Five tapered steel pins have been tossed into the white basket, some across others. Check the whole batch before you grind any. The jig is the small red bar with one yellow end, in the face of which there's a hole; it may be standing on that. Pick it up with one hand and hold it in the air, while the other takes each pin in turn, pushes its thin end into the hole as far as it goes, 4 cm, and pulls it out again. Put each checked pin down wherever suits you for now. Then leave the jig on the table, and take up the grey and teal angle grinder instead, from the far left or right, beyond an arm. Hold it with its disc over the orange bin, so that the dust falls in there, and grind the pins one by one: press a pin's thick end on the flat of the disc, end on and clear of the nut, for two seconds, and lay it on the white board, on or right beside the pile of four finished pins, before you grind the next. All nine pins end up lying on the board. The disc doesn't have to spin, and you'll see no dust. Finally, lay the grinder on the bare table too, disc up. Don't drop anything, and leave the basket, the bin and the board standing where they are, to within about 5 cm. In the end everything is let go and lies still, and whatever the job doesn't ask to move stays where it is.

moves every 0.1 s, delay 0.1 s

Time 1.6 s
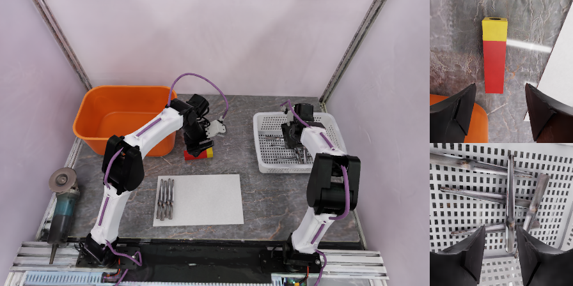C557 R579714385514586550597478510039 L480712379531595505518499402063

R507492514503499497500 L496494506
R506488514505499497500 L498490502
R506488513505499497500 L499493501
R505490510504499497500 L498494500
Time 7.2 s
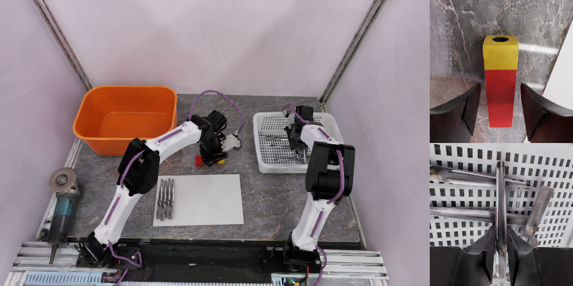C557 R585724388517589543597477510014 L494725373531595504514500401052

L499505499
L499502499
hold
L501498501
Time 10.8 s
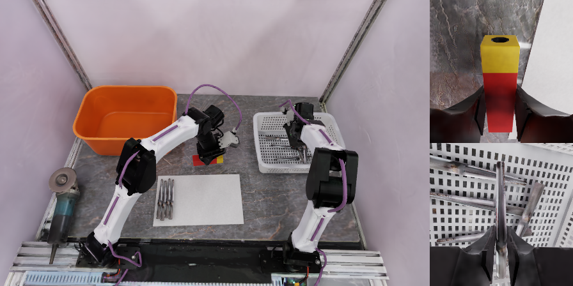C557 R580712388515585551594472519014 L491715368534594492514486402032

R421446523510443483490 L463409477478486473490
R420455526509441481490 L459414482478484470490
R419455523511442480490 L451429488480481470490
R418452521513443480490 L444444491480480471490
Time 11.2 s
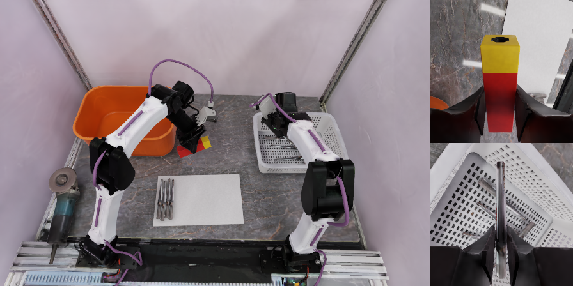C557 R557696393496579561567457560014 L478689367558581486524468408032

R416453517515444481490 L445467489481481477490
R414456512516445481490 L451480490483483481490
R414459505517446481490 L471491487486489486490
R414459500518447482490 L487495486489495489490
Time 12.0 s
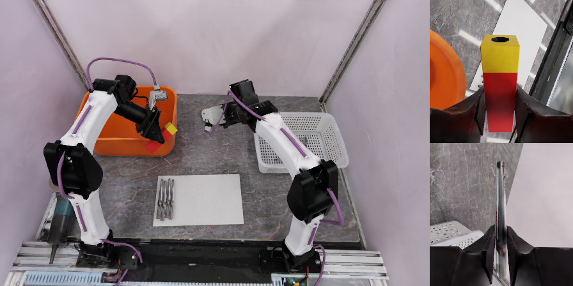C557 R508673395459570558472430565014 L453679368577564494539447425032

R429462481520465493490 L508495489496502495490
R438472480515473497490 L508495490496502495490
R452486483509482499490 L507495492497502495490
R462494486505487500490 L505496494497501496490
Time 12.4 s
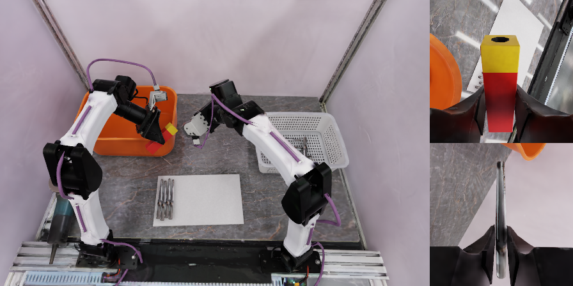C557 R487664388446567552446426539014 L453678366578562493537444426032

R472496491503491501490 L503498495498501498490
R478494494503493502490 L502499497
R483490497503495504490
R485487499504496504490
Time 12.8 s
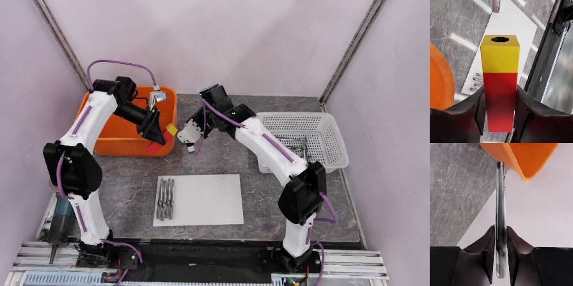C557 R482667386445569548442428537014 L454677365580560491535442426032

R487486500504496505490
R487486500504496505490
R487486500504496505490
R487486500504497505490
R488487501504497504490
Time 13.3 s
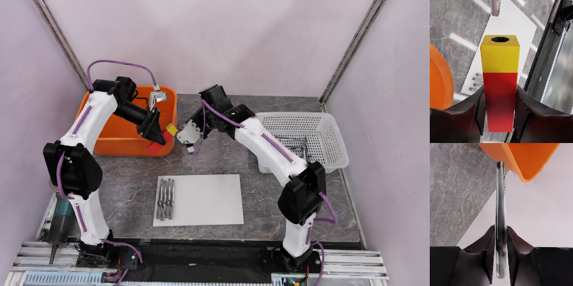C557 R482667385445569547442428537014 L454677365580560491535442427032

R490487502504498504490
R494490503503499503490
R497495503
hold
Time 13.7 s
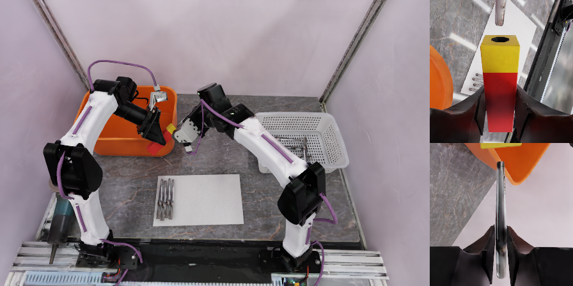C557 R479664386441565548443424533014 L454677365580560491535442426032

hold
R501502500
hold
hold
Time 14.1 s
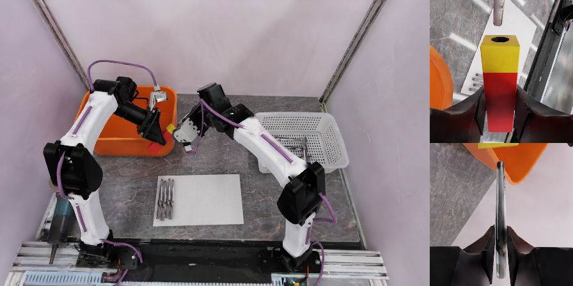C557 R478664386441565548444424533014 L454677365580560491535442426032

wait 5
R500501498
R498502495500499500490
R496503494
R495504493499498499490
R493506492
R493507492499498499490
R495507494
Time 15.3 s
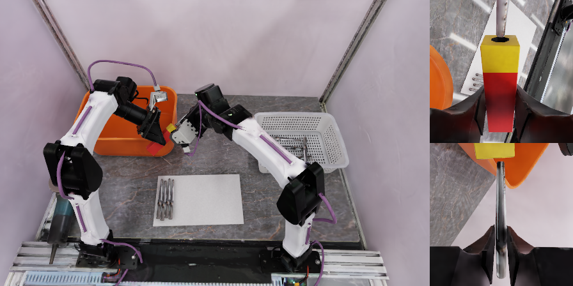C557 R476664384440564547443424531014 L454677365580560491535442426032

R498507496
R500507497
R500507497
R500507497
R500507497
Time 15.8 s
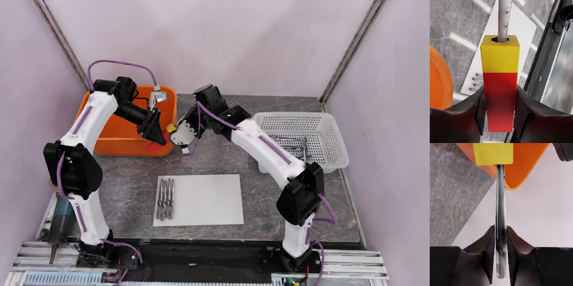C557 R475664384440564547443424531014 L454677365580560491535442426032

R500506497
R500503498
hold
R502498501
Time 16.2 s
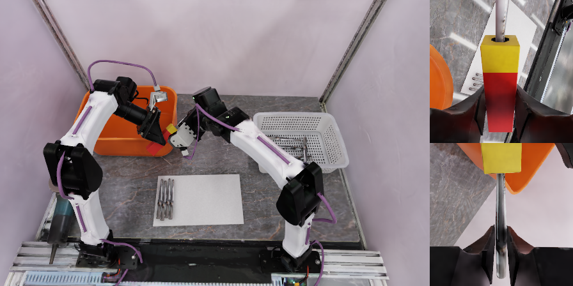C557 R475666383440566546442425531014 L454677365580560491535442426032

R502498501
R502498501
R502498501
R502498501
R502498501
R501498501
R501498501
hold
R494501496499498500490
R487504491499496499490
R488504492499497499490
R489504493499497499490
R492504495
R495504497
R495504497
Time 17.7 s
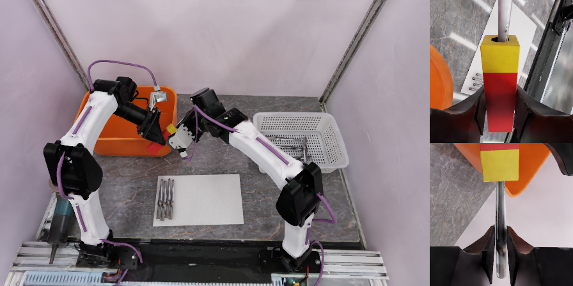C557 R473666381439566545441425530014 L454677365579560491535442426032

R495504497
R495503498
R495503498
R496503498
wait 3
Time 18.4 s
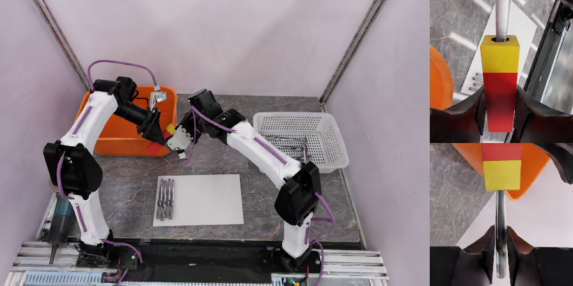C557 R472667381439566544440426530014 L454677365579560491535442426032

hold
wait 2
R495503497499499500490
R489505493499497500490
R485507491499496500490
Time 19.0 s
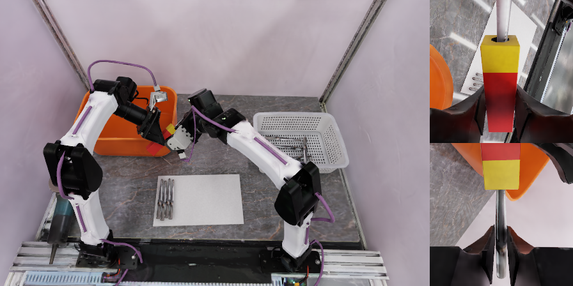C557 R472667381439567543440426530014 L454677365579560491535442426032

R483507489499496499490
R487505491499497500490
R492503495
R497501498
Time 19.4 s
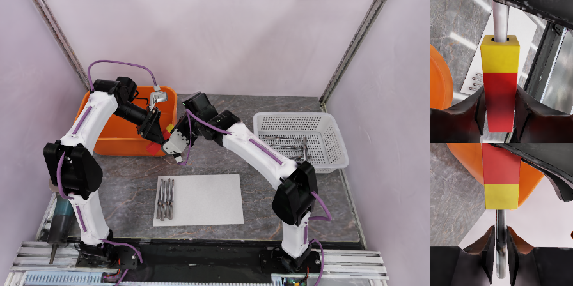C557 R468669378438568541439427529014 L454677365579560491535442427032

R498500498
R498500498
R498501499
R498500499
R498500499
R498500499
R498500499
R498500499
R498500499
R498500499
R509496506501502501490
R519492513501505501490
R530488520502507502490
R539484526503510502490
R549483528502511501490
R555483526501511499490
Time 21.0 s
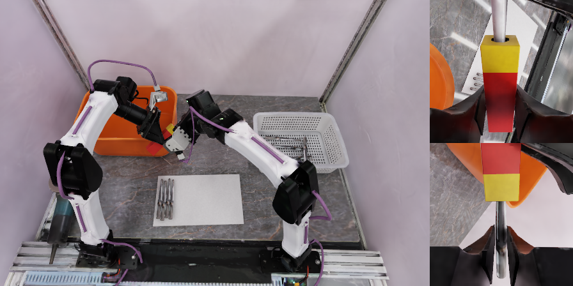C557 R470668381437566541441425530014 L454677365579560491536443426032

R558484524502511495490
R558486522503511491490
R543501499500506485490
R527513478498501480490
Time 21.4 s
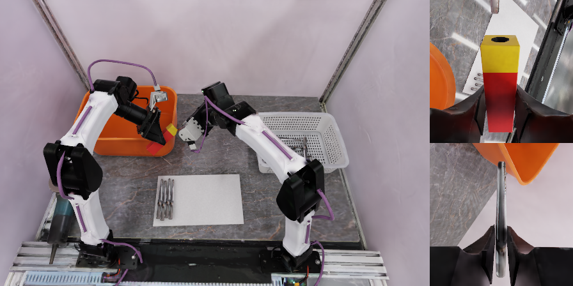C557 R483667388443569545442427536014 L454677366579561492536443426032

R512531454492494477490
R502544437487488475490
R498555426481485476490
R500560424478484477490
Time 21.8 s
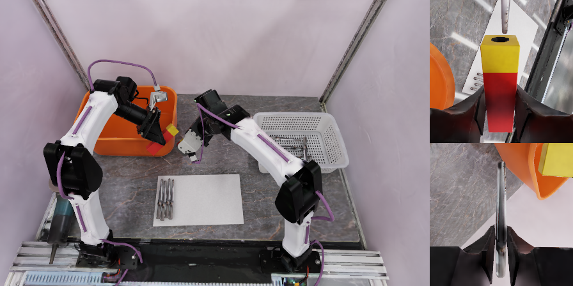C557 R481676377452581535427441536014 L454677365579561491536443426032

R501560425474485480490
R499563424469486482490
R495566422463488484490
R494568419459490485490
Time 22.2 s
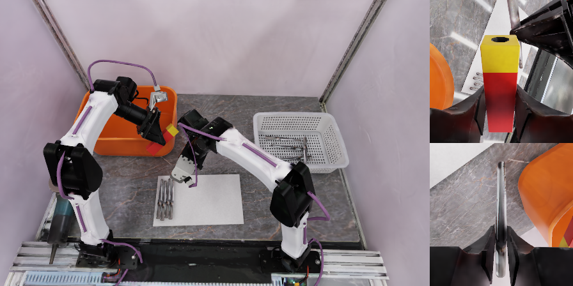C557 R473693353461592504413462532014 L454677365579560491536442426032

R494562430463494486490
R493552444468498487490
R497546465476501487490
R503546480482502486490
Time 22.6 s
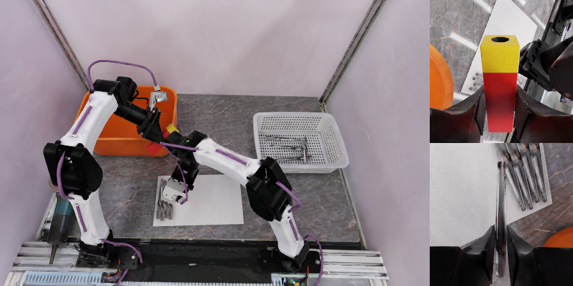C557 R467710338471592476408479533014 L454677365579560491535442426032

R512540487486503486490
R517533490488503487490
R518517490491502490490
R517505491493502492490
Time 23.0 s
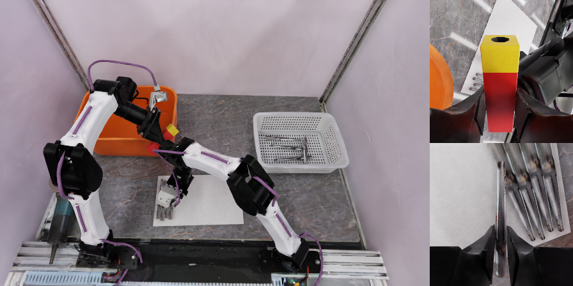C557 R464723336477592467407490535014 L454677365579560491535442426032

R517499491494502493490
R517499491494502494490
R516499492494502494490
R516499492494502494490
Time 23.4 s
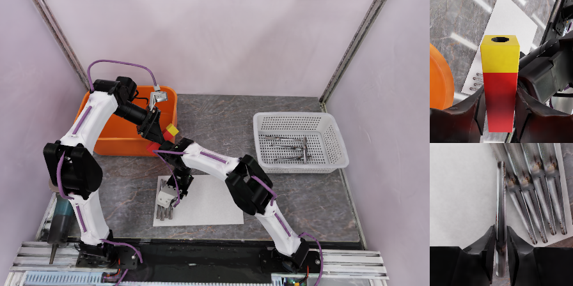C557 R464724335478591466407490535014 L454677365579560491535442426032

R516499492495502494490
R514500494496502494490
R511500495497501496490
R508500497498501497490
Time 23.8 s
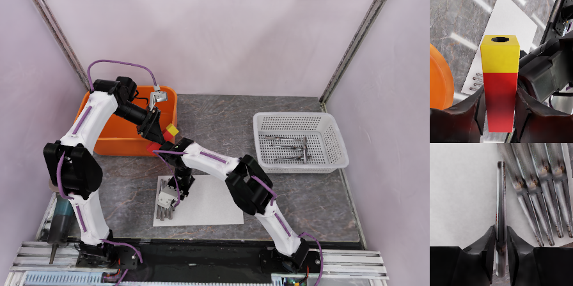C557 R467723334481591463407495536014 L454677365579560491535442426032

R504500499
R503500500
hold
hold
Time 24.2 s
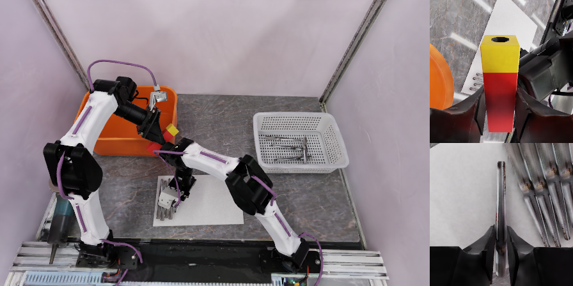C557 R468723333483591462407498536014 L454677365579560491535442426032

hold
R500505501500500499490
R500511501499500498490
R500514501
R500517501498500497490
R499515501
R498511502
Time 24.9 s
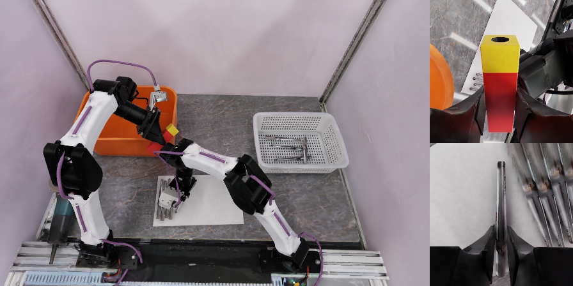C557 R469726332484590460407500537014 L454677365579560491535442426032

R497506502
R498505502
R498505502500500500514
R498505502500500500511
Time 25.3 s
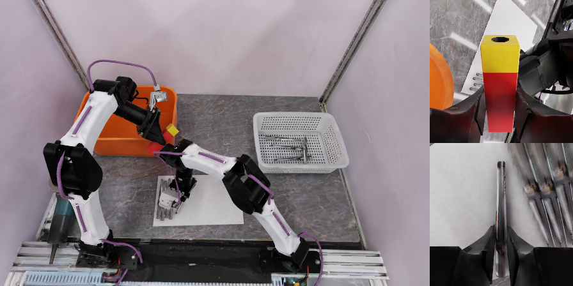C557 R469727332485590460407501537014 L454677365579560491535442426032

R498505502500500500510
R498505501
R499505501
R500504500
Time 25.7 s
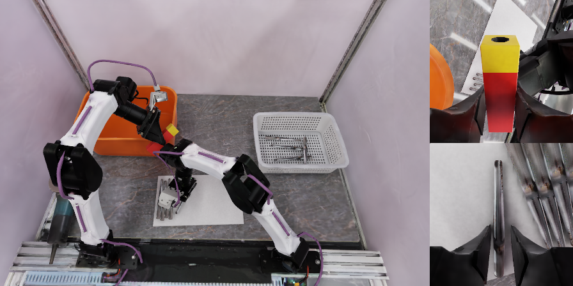C557 R468727333484590460407500537025 L454677365579560491535442426032

R500495500501500501500
R500485500503500503500
R508468509504509505500
R516451519504518506500
R533440534504531506500
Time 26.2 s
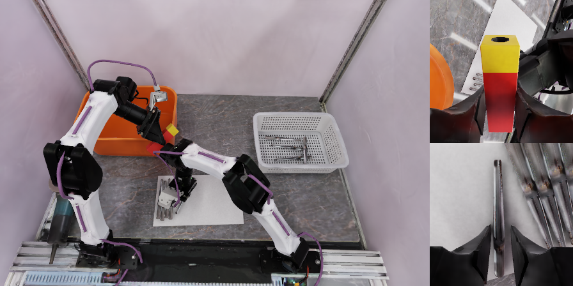C557 R469726333483590461408500540025 L454677365579560491535442426032

R544434545504541506500
R557441546502547504500
R561450543499550503500
R564457538498551503500
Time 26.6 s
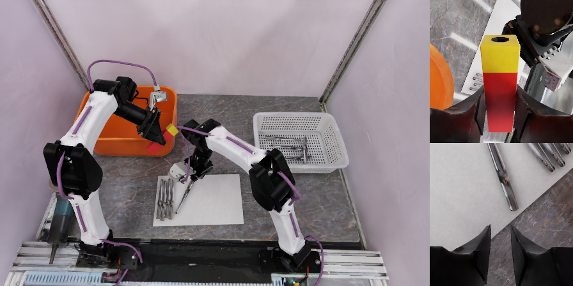C557 R483710348466591474431495572025 L454677365579560491535442426032

R565460535498553503500
R569462532499555504500
R570463532500556504500
R574468530501558504500
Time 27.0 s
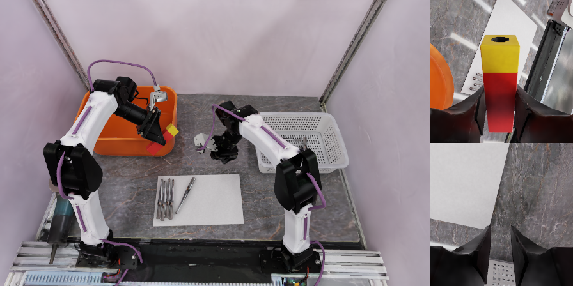C557 R506700360456590492478498598025 L454677365579560491535442426032

R576472531501559503500
R578478529502559502500
R580481530503560502500
R582486529505560501500
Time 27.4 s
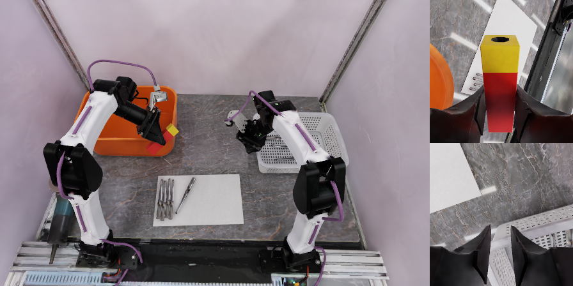C557 R530695369456589515536501593025 L454677365579560491535442426032

R584489529506560500500
R585493529508559499500
R585496529509558498500
R586501528510556497500
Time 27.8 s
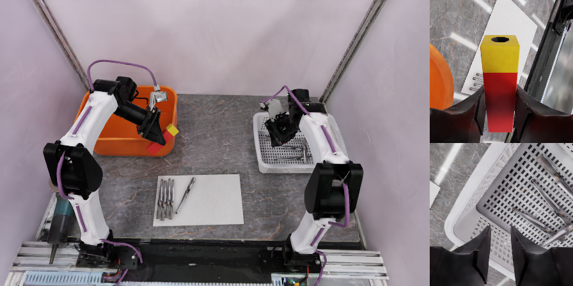C557 R556695376472589536582503557025 L454677365579560491535442426032

R586504528510554496500
R582513523508550496500
R577523519505546497500
R558534512500535498500
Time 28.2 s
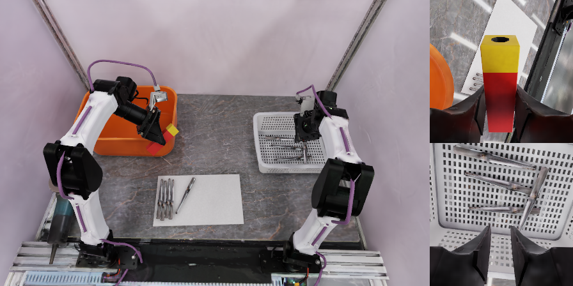C557 R582698382495588548600500509025 L454677365579560491535442426032

R541539506496525499500
R522533505496514499500
R512525504497508498500
R507510506500504496500
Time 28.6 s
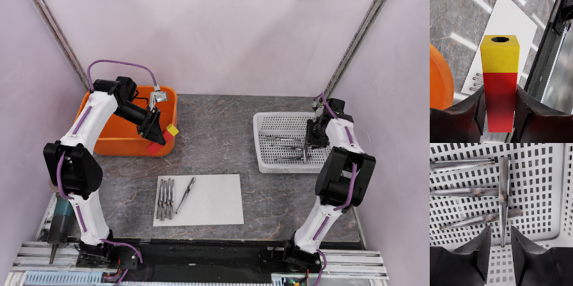C557 R593712382503592540599503485025 L454677365579560491535442426032

R507499507503503495500
R506494507504502495500
R507493507505502495500
R506493507504502495500
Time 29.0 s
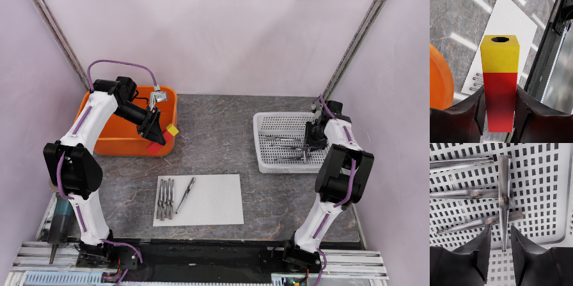C557 R593715382503592538599504484025 L454677365579560491535442426032

R506493507504501495500
R505493505503501496500
R504494503503501497500
R502495502502501498500
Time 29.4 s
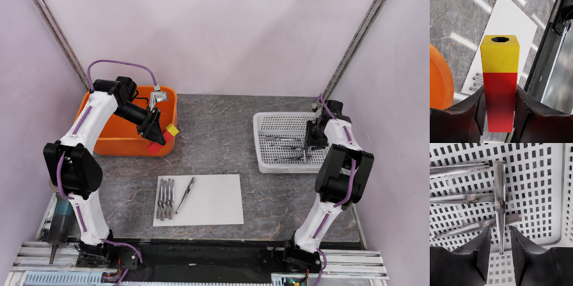C557 R594714383506592540598501482025 L454677365579560491535442426032

R501495501
R499496499
R498496498
R498496498
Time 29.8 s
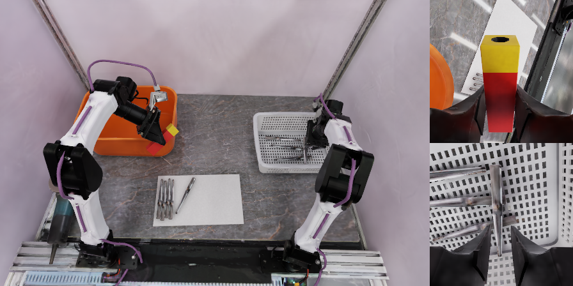C557 R595714384508591541598500482025 L454677365579560491535442426032

R499496499
R499497500
hold
hold
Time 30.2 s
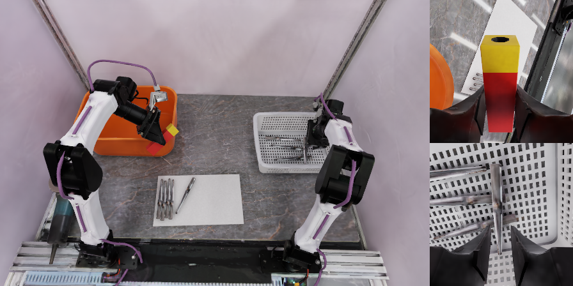C557 R595713383508591541598500481025 L454677365579560491535442426032

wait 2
R497511500497498501505
R496521501495497501505
R497529501493497502500
R497536501491498503500
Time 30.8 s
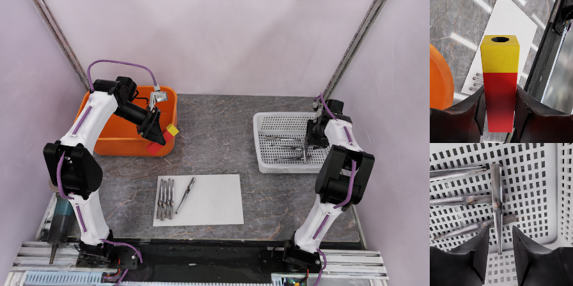C557 R595714383508591541598500482029 L454677365579560491535442426032

R498537501491498502500
R499529503493498502500
R499516504496498501500
R500509506
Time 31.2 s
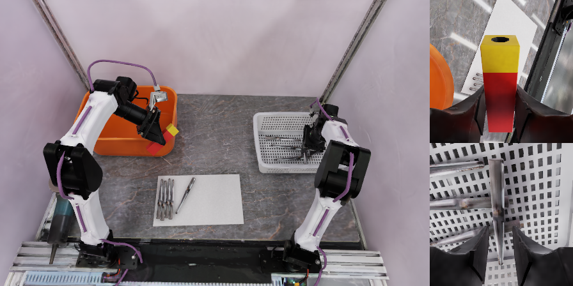C557 R594722382506594534598501482029 L454677365579560491535442426032

R500507505
R499508504
R499509503
R499509503
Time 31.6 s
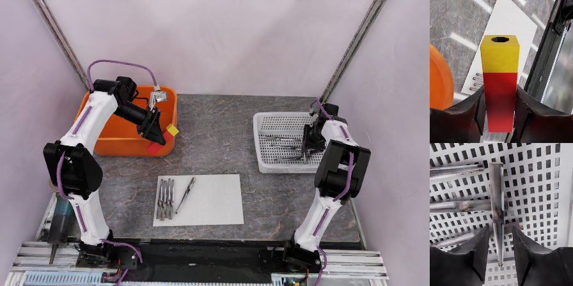C557 R595722383506594534598501482029 L454677365579560491535442426032

R499508502
R499506500
R499502499
hold
